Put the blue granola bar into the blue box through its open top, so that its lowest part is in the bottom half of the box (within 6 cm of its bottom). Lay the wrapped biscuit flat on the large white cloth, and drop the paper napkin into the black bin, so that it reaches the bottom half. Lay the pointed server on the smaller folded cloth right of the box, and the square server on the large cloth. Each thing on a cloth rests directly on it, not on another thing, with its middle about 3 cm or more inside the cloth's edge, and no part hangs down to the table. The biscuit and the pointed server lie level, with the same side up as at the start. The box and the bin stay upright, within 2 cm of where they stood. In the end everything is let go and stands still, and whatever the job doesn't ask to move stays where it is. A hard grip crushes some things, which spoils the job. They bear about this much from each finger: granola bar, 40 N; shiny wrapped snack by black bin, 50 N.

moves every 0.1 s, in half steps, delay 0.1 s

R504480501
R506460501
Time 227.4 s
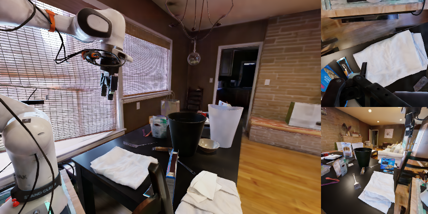C512 R441527396484598495437494577088e364474323

R531470502500500500460
R553486501498500500460
R573514500496500503460
R587536500496500503463
R597548503496498501473
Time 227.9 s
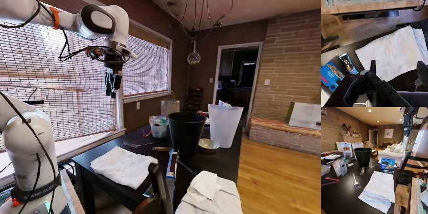C512 R448526397484599495438494578054e368471326

R577538502496498501484
R575538500498498498494
R579540499
R587546498
R570536496
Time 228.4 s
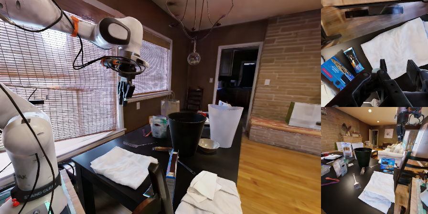C512 R461534398484599494438495578038e376467332

R572540496498498498500
R578544497
R586548496
R572540496497496496500
R576542494
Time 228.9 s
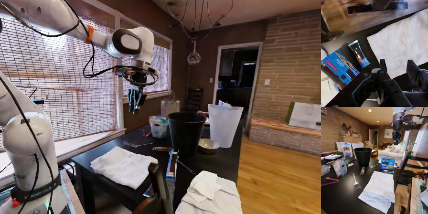C512 R473543398484598493438495578038e384464338

R580544495
R588548494
R572538492
R575540490497498496500
R580544491497496494500
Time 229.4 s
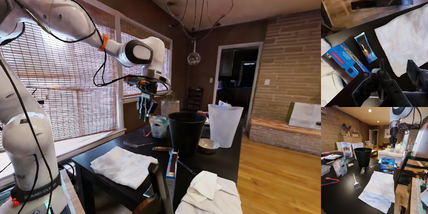C512 R485552398485599493438496578038e393462345

R587548490497496494500
R571540490
R575542490
R581544489
R589548488499496496500
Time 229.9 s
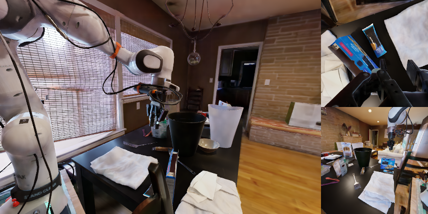C512 R497560397486599491437498578038e402462352

R573540490
R574542492
R578544493499496496500
R586548494
R570540494
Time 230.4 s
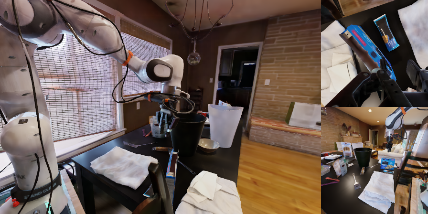C512 R509569395489599489436501577038e412464359

R574544494
R578546495504498497500
R588550494503496495500
R572540494504496497500
R574542494
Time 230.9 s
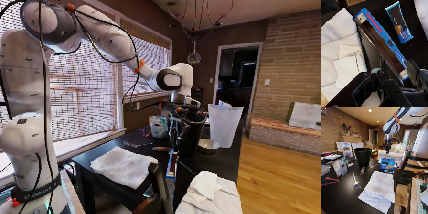C512 R521578394490599489436502576038e422467365

R578544493506496497500
R588548492505496495500
R572540492503496495500
R576542492503496495500
R580544491505496495500
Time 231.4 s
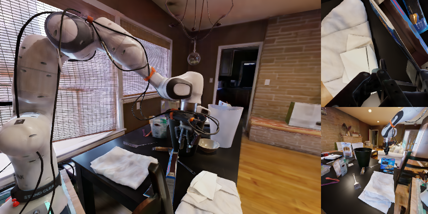C512 R533586392491599489435503576038e432473370

R587548490507494495500
R573540490506496497500
R575542490505494495500
R580544493507494495500
R588548492509494495500
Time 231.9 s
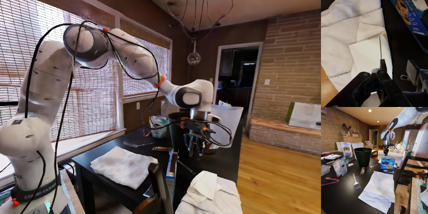C512 R545594389493599491433502574038e441480374

R572538494507494495500
R576542494507494495500
R580544495509492495500
R588550494511492494500
R574540494509494495500
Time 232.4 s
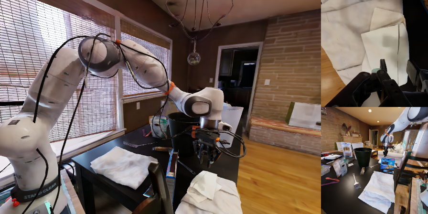C512 R557602387496600494431501572038e450488375

R572542494507494495500
R566538497507494495500
R563534501509494495500
R559530500509494495500
R551526501507496495500
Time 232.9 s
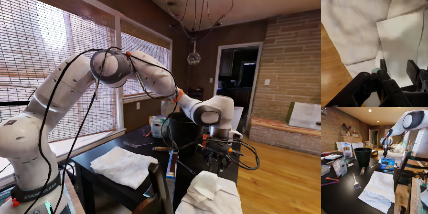C512 R567610384497600496430501571038e458497374

R539516503507496495500
R531514506505496495500
R525514507506496497500
R521514505506496497500
R521516503506498497500
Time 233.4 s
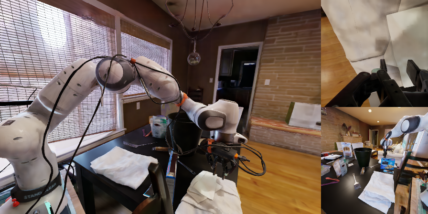C512 R571613384498600497429501570038e461502374

R519518503506498497500
R519518503508498497500
R517512504506498497500
R515506504506498497500
R513500504506498497500
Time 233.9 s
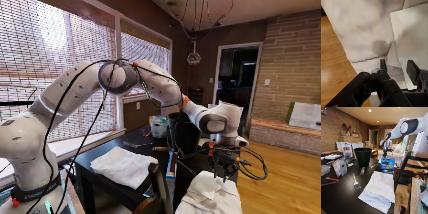C512 R572616383498600497429501570038e463504374

R511498507506498497500
R509498507506498497500
R507498505506498497500
R506500503
R504500501
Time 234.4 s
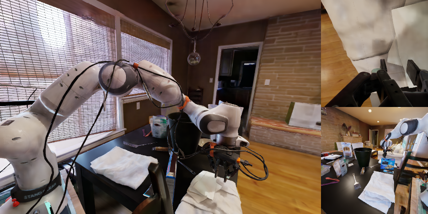C512 R574616384499600499428500570038e463505374

hold
hold
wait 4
R502522502
R505544503500498500500
R505560503
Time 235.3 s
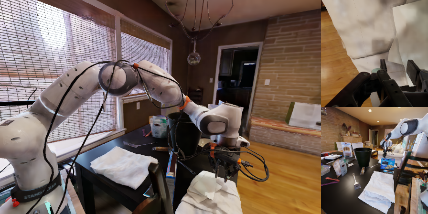C512 R574617385500600500428500570038e464506373

R506568501
R506552499
R508538499
R506526501
R506522501
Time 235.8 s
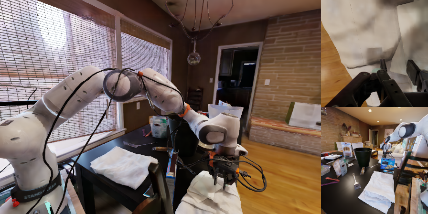C512 R574627385500600499428500569038e466510374

R504522501
R504524501
R504528499
R504528499
R502532500
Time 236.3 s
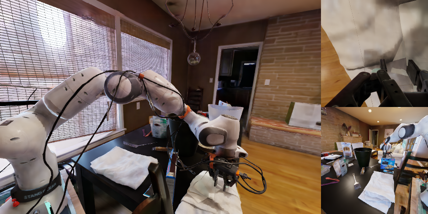C512 R574629385500600500428500569038e467512374

R502536500
R502538500
R500540500
R500538500500498500486
R500534500500498500486
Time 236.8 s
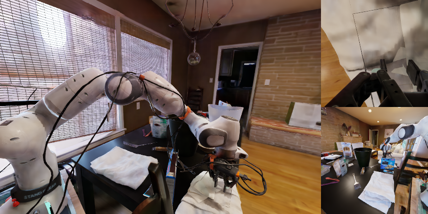C512 R575630385500600500428500569036e467512374

R500534500498500500489
R499534494
R499534494
R499534494
R497534494
R497534494
R497534494
R497534494
R497534494
R497534494498500500486
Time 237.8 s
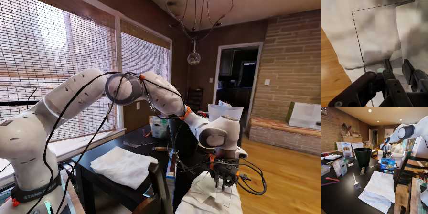C512 R575630386500600500427500569025e467513374

R497534494498500500486
R497534494498500500488
R491540495
R491536493
R491534493
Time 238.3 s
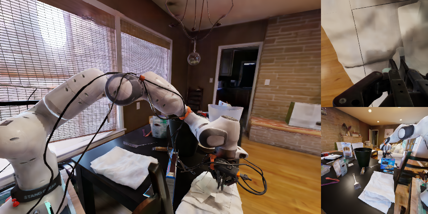C512 R576630386501600500427500569011e467513374

R491534493
R491534493
R491534493
R491534493
R491534493
R491534493498500502489
R491534493498500502489
R491534493498500502490
R491534493498500502491
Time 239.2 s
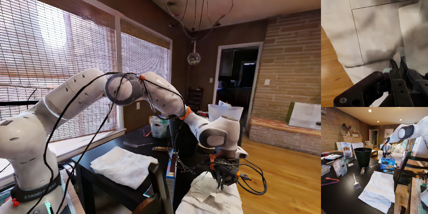C512 R576630386501600501427500569009e467513374

R491534493498500502491
R491534493
R491534493
R491534493
R491534493
R491534493
R491534493
R491534493
R491534493
R491534493
R491534493
R491534493
R491534493
R495500491
R498466488
R503424481
R507386475
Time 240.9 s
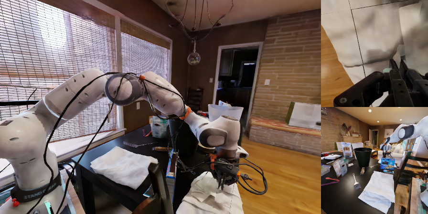C512 R577628385502600501428501569009e467511373

R504352473497500505491
R500334474497500506491
R490330487497500505491
R482332500496502503491
R476384501494502503491
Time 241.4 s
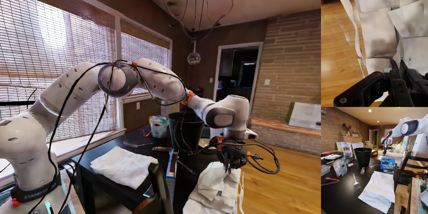C512 R581601384504600503428500569009e464504370

R473432498493504505491
R473474494491504507491
R474496489491504507491
R476502489491504507491
R476500489491504507491
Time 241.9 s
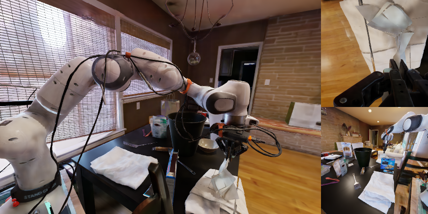C512 R580592385504600503427500569009e461500370

R481500491493504505491
R487498494494504503491
R491496495
R494496497
R494494497
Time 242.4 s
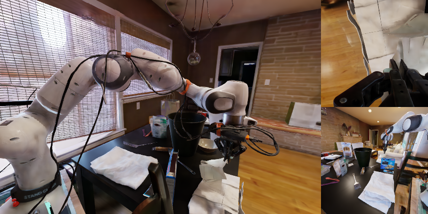C512 R579593384502600500429501570009e461499371

R496496499
R496496499
hold
hold
hold
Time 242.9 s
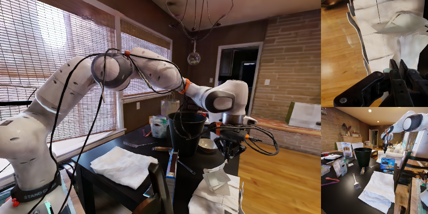C512 R578592384501600500429501570009e460499371

hold
R503502504
R504500501
R504500501
R504500501
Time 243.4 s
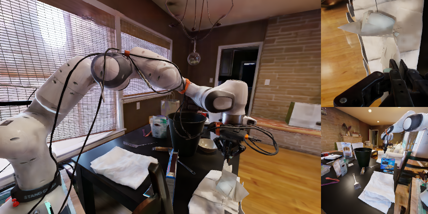C512 R577592384501600500429501570009e460498371

R504500501
R504500501
R504500501
R504500501
R504500501
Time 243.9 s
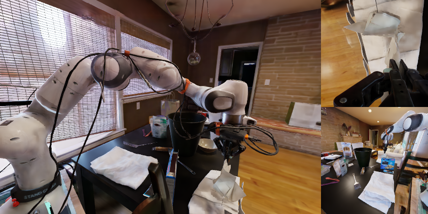C512 R577592384501600500429501570009e460498371

R504500501
R504500501
R504500501
R504500501
R504500501
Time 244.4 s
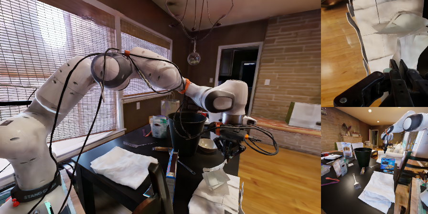C512 R578592384501600500429501570009e460498371

hold
hold
hold
hold
hold
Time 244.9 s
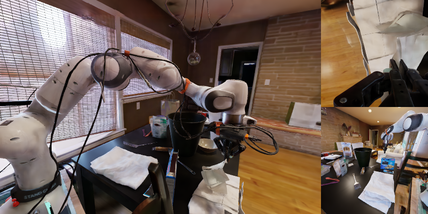C512 R578592384501600500429501570009e460498371

hold
hold
hold
hold
hold
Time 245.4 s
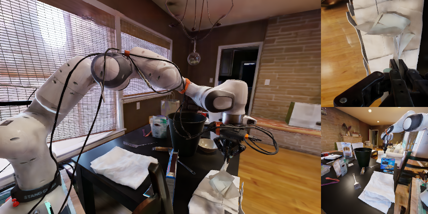C512 R578592384502600500429501570009e460498371

hold
hold
hold
hold
hold
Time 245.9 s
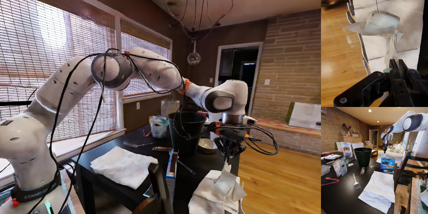C512 R578592384502600500429501570009e460498371

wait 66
R501484496
R505466493
R503434504502500500491
R498404512504500497491
R487376534505500495491
R477358550507502495491
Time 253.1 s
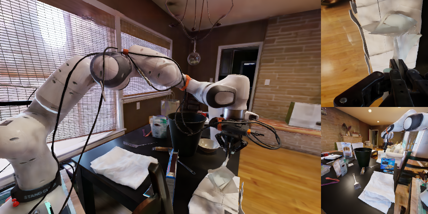C512 R579583385503600501428501570009e459496370

R467350565507504493491
R459352572507506493491
R456356577507508493491
R454362575507508493491
R454368577507510493491
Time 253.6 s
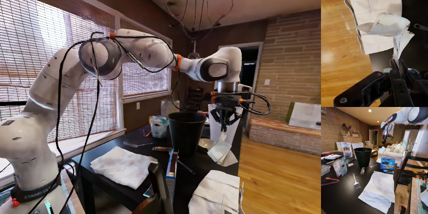C512 R574555398509599507429501570009e451487371

R454372577507512491491
R455374581507516489491
R455376583507518489491
R451380587506522487491
R452382589506524487491
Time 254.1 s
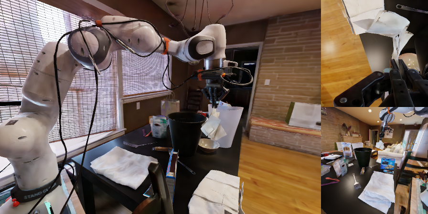C512 R568532414517598512434502575009e442480372

R450388594506528485491
R453392597508530485491
R454402605508532483491
R459410613509534481491
R471438611510530483491
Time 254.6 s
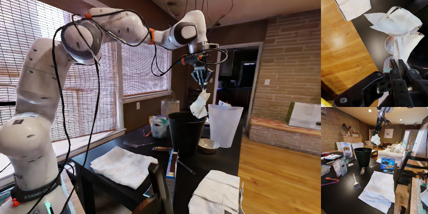C512 R558512434528595513447504585009e434475375

R480462606510528483491
R489480598510526484491
R499490569508520487491
R503508566507518489491
R508524570507518489491
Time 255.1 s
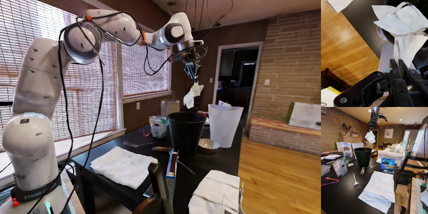C512 R553507451536592513458503591009e430475380

R509538582507518489491
R508534570505514491491
R508542570505514491491
R510544569505514491491
R508550574507516491491
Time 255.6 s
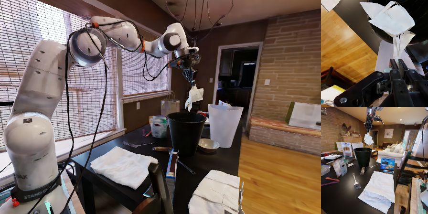C512 R553514463540591512465502594009e431477384

R508540561505512493491
R508542555505512493491
R509538547505510493491
R510534543505510491491
R509530539505508493491
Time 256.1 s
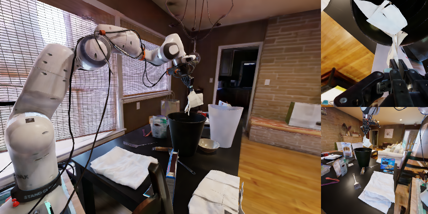C512 R553523473542590512470501595009e433480389

R507526533503508494491
R507522523503506494491
R506518517503506494491
R506518511503504494491
R503520508501504496491
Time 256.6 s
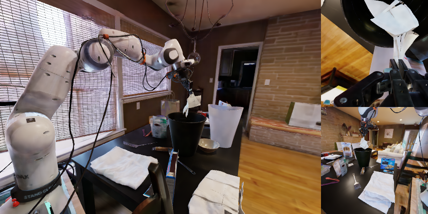C512 R554527476543590512472501596009e433482391

R503520508501504496491
R503520508501504496491
R503516508503504495491
R501510508503504495540
R501504506503504495540
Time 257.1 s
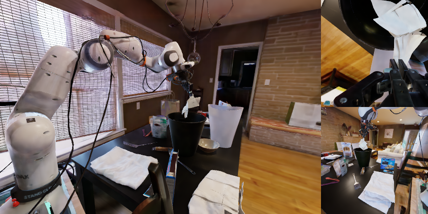C512 R554530476543590512472501596009e433482391

R501502506503504495540
R501500506503504495530
R501500506501504496521
R499500504501502496511
hold
